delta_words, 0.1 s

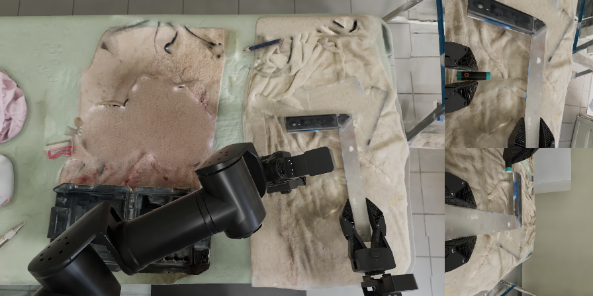R 322 812 2, -6 29 96, 100 0 6, 41. L 181 787 78, 54 83 10, 18 0 -98, 14. Camera 853, -2 98 17, 100 2 0

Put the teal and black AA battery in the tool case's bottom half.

R right 0 tipaway 0 close 41 L right 1 up 7 away 2 tipaway 0 close 14
